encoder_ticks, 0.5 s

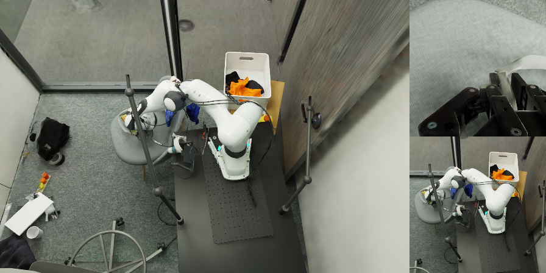R joints 45 84 20 -77 34 178 67, 625 -331 -95, 47 6 -88, 50 -84 21, 19. Camera 224 604 1586, -4 -45 -89, -100 10 0
2562,3004,2275,1168,2435,4069,2807,19

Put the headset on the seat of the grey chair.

2572,3052,2282,1219,2439,4090,2810,48
